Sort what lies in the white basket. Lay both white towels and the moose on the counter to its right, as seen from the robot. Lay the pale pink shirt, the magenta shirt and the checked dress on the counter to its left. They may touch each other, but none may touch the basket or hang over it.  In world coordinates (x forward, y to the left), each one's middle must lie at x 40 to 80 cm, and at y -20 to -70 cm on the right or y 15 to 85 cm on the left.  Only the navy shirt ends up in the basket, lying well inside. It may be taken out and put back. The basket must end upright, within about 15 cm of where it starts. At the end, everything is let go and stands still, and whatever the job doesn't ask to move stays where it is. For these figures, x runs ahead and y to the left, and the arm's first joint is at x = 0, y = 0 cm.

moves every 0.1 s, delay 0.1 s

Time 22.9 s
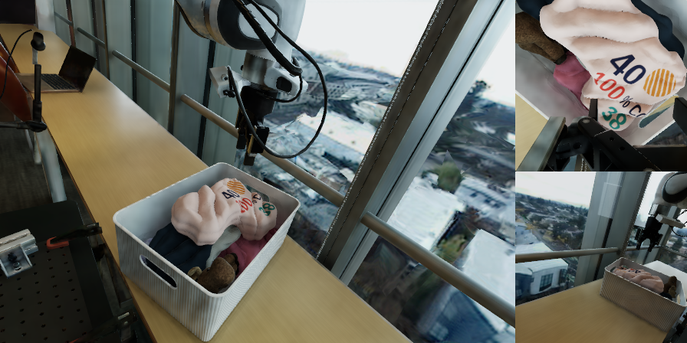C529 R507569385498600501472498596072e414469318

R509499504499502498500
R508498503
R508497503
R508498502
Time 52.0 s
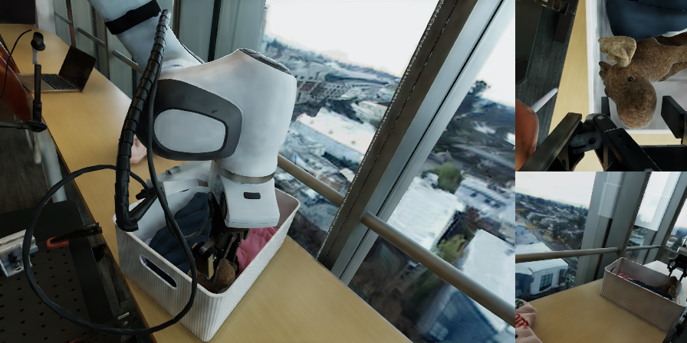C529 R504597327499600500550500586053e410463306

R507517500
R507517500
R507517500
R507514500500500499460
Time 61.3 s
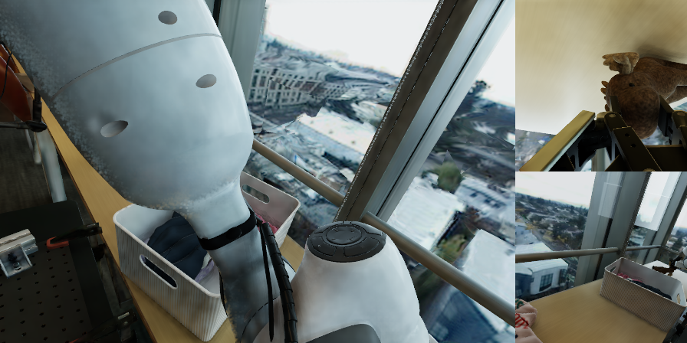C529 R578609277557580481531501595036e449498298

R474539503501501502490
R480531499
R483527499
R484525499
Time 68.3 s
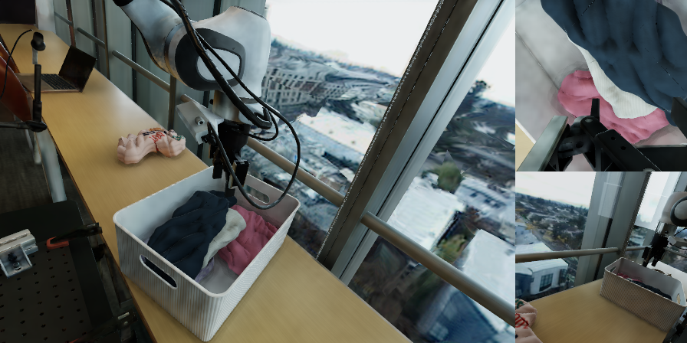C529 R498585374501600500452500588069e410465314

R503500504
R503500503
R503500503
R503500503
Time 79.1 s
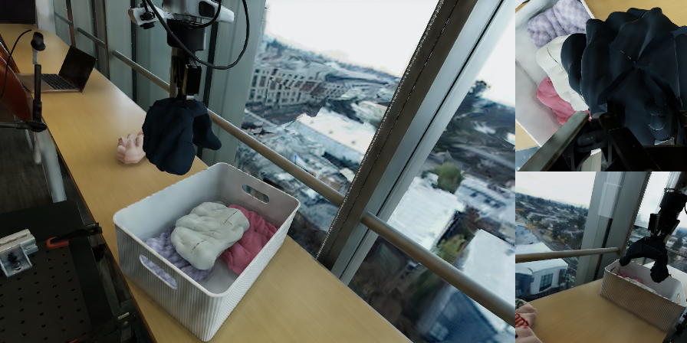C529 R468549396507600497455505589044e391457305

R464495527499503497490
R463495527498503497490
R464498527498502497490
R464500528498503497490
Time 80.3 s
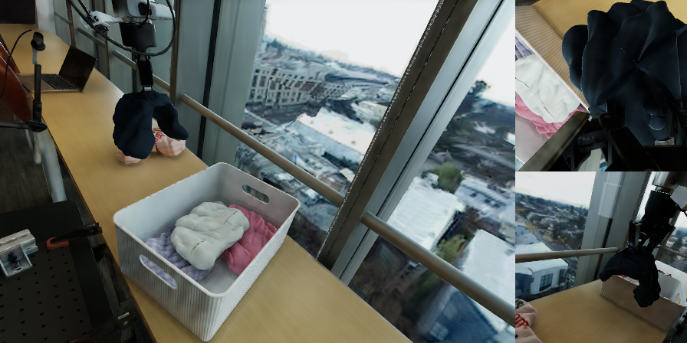C529 R442558418519598494464513592044e389459314

R513551510499503496490
R515550507499503496490
R518549504500503496490
R520549502500502497490
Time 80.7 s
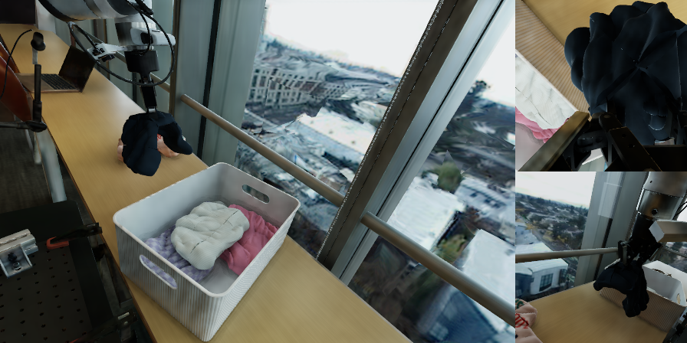C529 R444572419523597492467516593044e393462320

R521549501500502497490
R521549500500502497490
R521549500500502496490
R520550500500502496490
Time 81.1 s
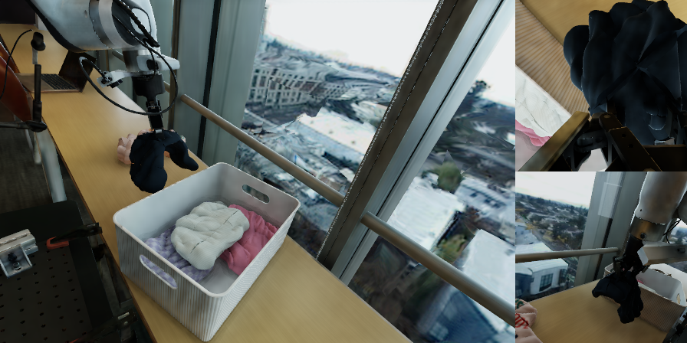C529 R450585418526596492469517594044e397465325

R519550500499502496490
R519551500499502497490
R519551501499502497490
R519551502500502497490
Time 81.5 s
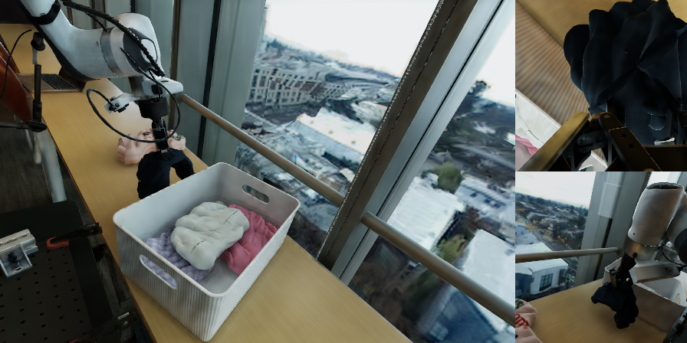C529 R455598416529595491471518594044e401469330

R518551503500502496490
R518551504500502496490
R514538506499501497490
R512537507499501497490
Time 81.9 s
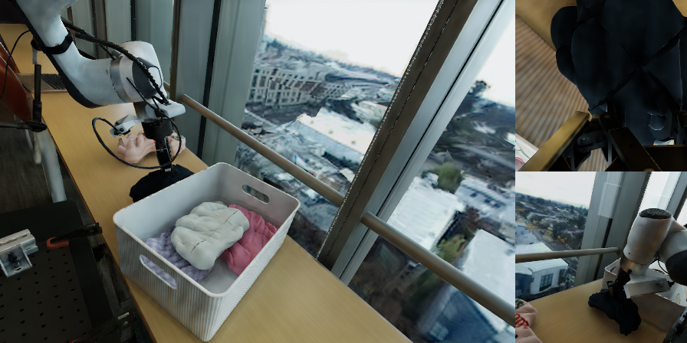C529 R458611414530595491473518595044e405475335

R511534509499501497490
R511534508499501497490
R509528508
R509526508
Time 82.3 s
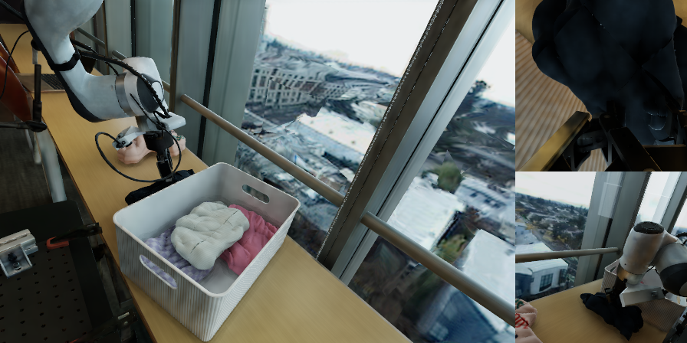C529 R459619414531595490474519595044e407479339

R508523508
R508522508
R508521507
R508521507
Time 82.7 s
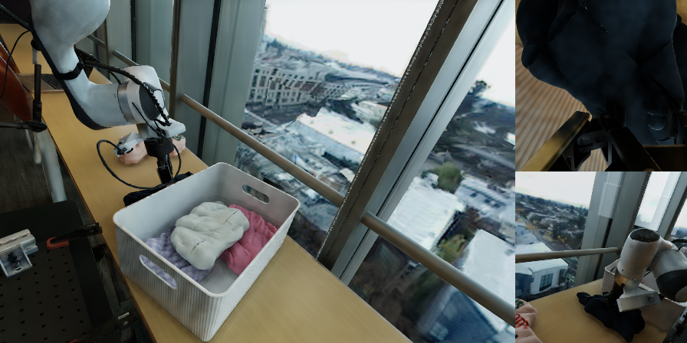C529 R460623415531595490474519595044e408481342

R508520506
R508520506
R507519506
R507516506500499498514
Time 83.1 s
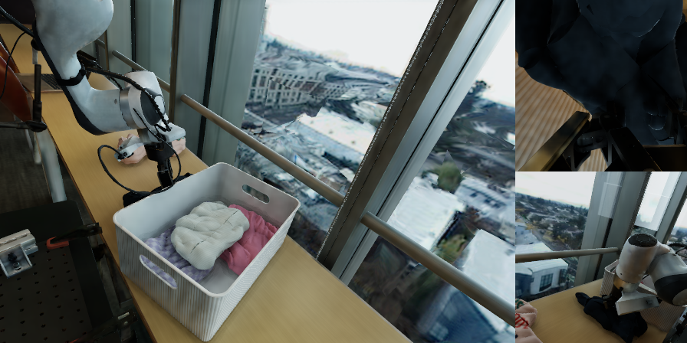C529 R460627415531595490474519595044e408483343

R507513506500499498509
R507511506499500498509
R507509505
R507509505
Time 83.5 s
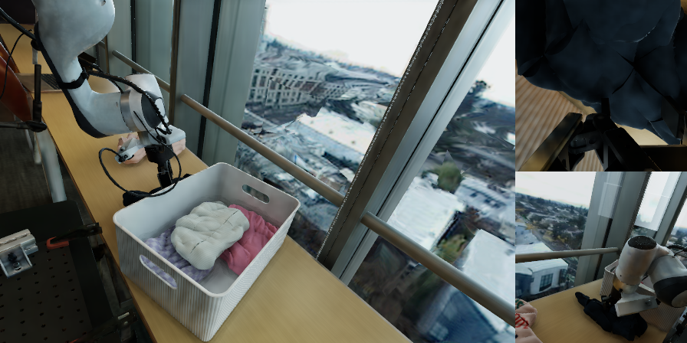C529 R460628415531595491474518595053e409484344

R505509503
R504507502
R502504501
hold
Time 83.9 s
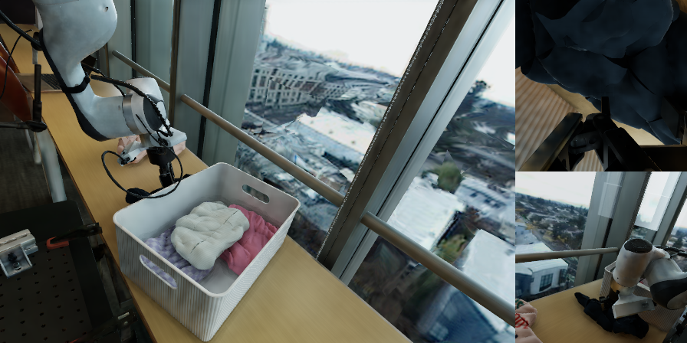C529 R461630416532594490474519595053e409487346

R501498499
R500497498
R500497498
R499498497
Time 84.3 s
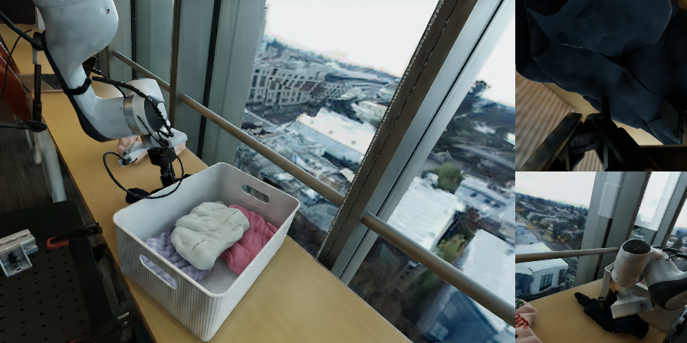C529 R462631417533594490474519595053e409487347

R499498498
R498498498
R498498498
R498498499
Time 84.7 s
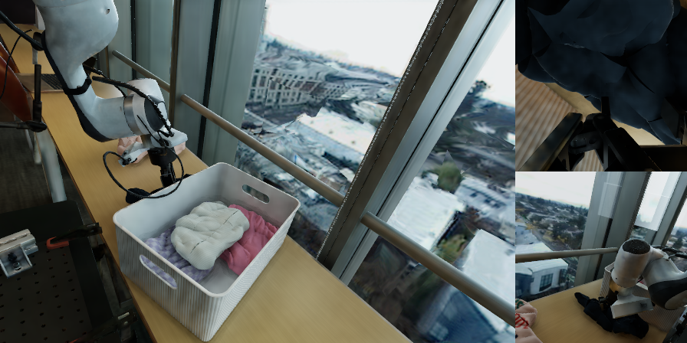C529 R462631416533594489475520595053e409487347

R498498499
R498498499
R498498499
R498498499
R498498499
R498499498
R498500498
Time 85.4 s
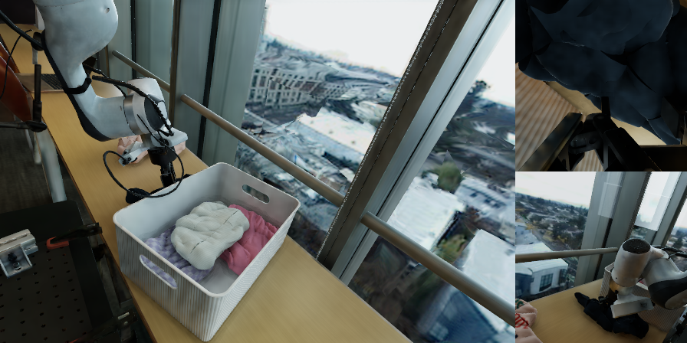C529 R462630417533594489475520595053e409487347

R498500498
R498500498
hold
hold
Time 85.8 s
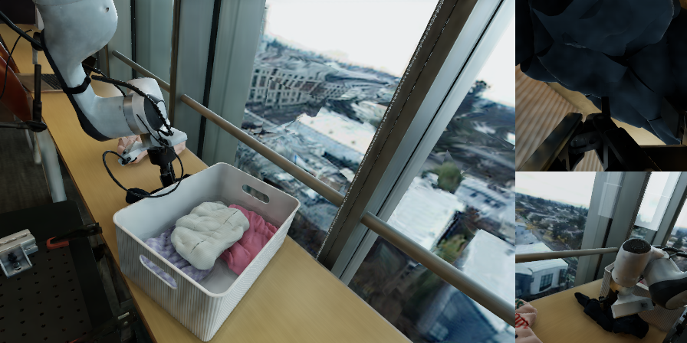C529 R462630416533594489475520595053e408487347

hold
hold
R493479503
R486458505
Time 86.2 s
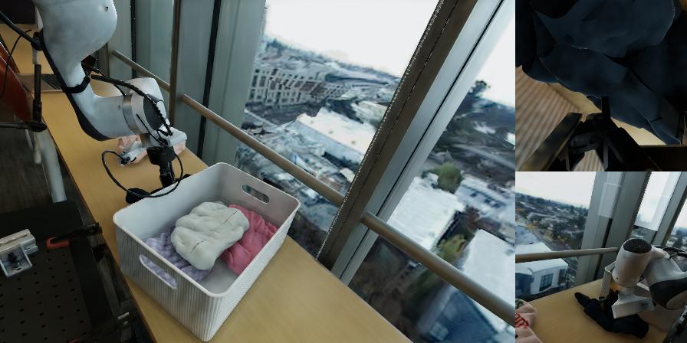C529 R461630416533594489475520595053e408486346

R481437503501500502505
R479423500501499503505
R483417492501498505510
R487417485501498507507
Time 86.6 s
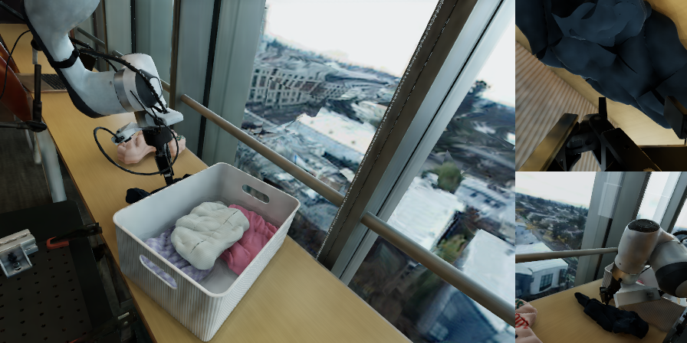C529 R457614419532594490476518595059e404478340

R501432476502498509508
R514446470502498510500
R526466466502498509500
R533481466502498509500
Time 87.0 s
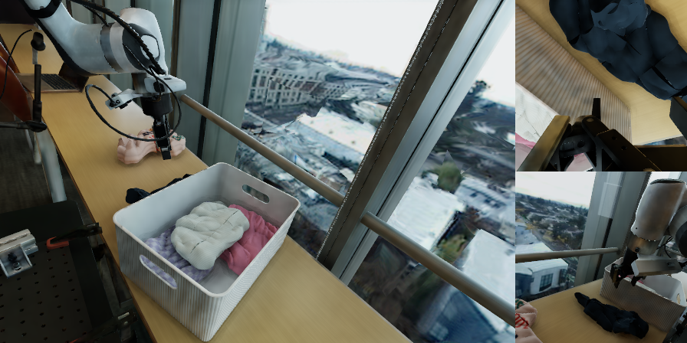C529 R457593414525597492475514596067e400467327

R535493468502498508500
R536499471503498508500
R537502474503498508500
R539502476504498507500
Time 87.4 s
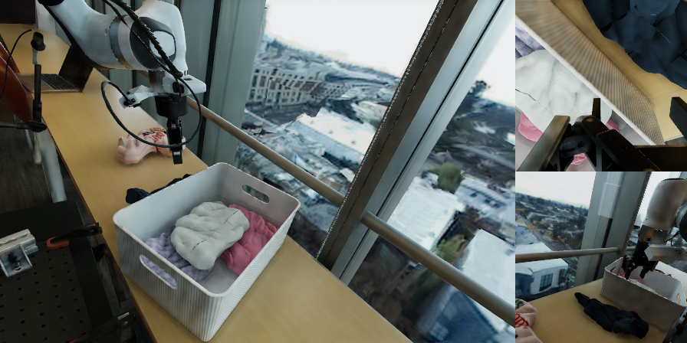C529 R466589403517598493474512596067e401464320

R540502477504498506500
R542503478504499506500
R543504479504499505500
R545505479504499505500
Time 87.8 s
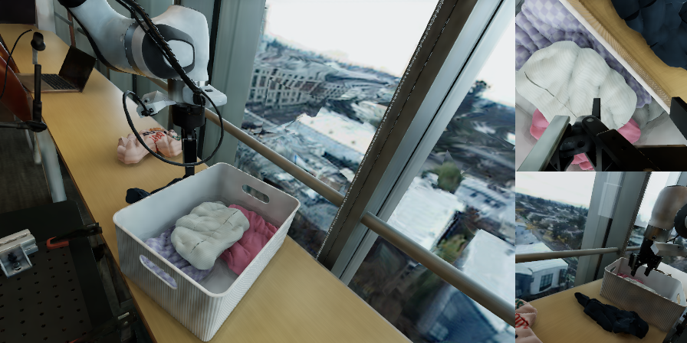C529 R476590393510599494474508596067e404464317

R536504489504498504500
R536506492504498503500
R534507495503498503500
R534509495503498503500
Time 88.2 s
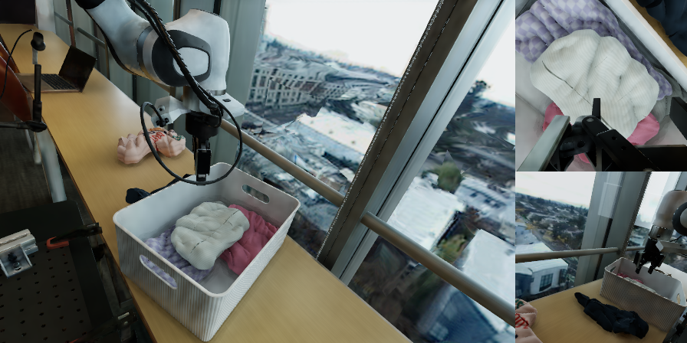C529 R484590386506600497474505597067e407464315

R530509498502498503500
R528509498502499503500
R526508499
R525507499
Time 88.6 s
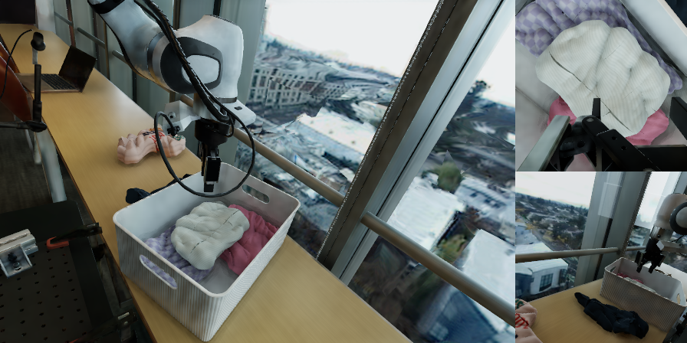C529 R488591383503600498474502597067e410465315

R524506499
R523506500501498502500
R522506500501498502500
R523506500
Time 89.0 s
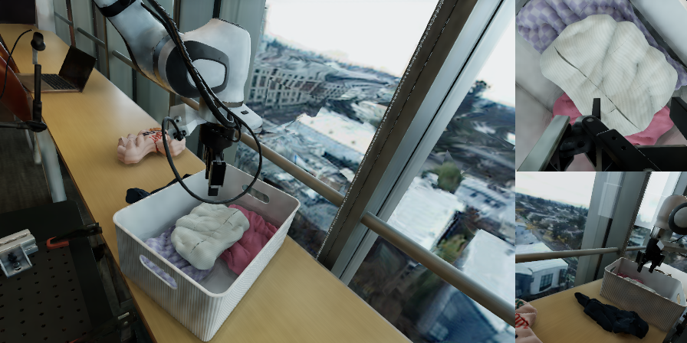C529 R491591381502600499474502597067e411466315

R523506500501499502500
R520506501
R518506503
R516506504
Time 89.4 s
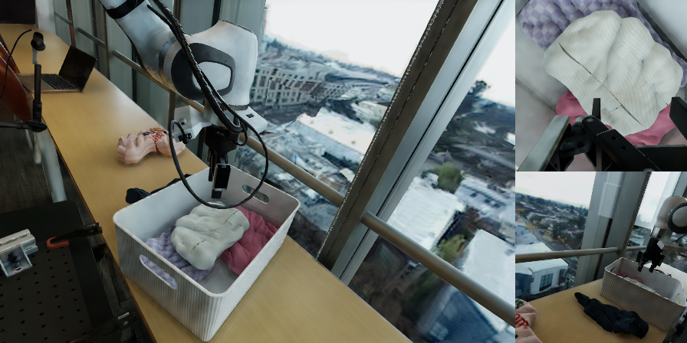C529 R493592379501600499475501597067e412467315

R515505505
R514505505
R514505505
R513504505
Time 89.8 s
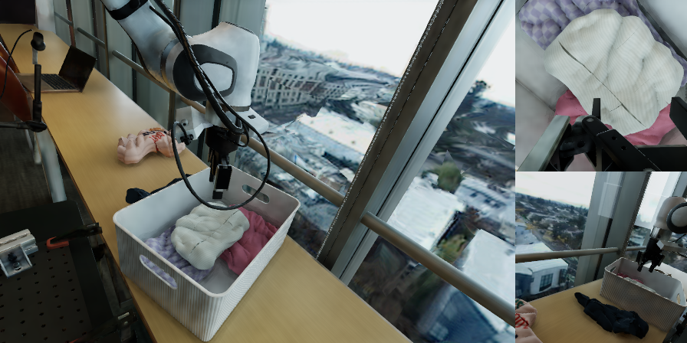C529 R494592379501600499474501597067e413467315

R510503504
R506502503
R502500501
hold
